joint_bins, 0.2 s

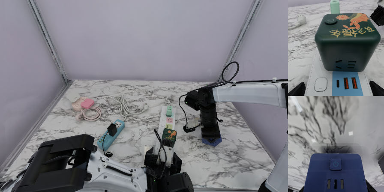R joints 29 106 70 -69 16 -47, 259 -312 48, -7 -35 -93, 98 -22 1, 60. L joints -85 137 86 -2 -63 -48, 187 -91 21, 91 -21 -36, -23 -97 -3, 89. Camera -90 1 575, 76 -1 -65, 0 -100 2

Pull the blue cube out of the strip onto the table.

128 128 128 128 128 128 53 128 128 128 128 128 128 252
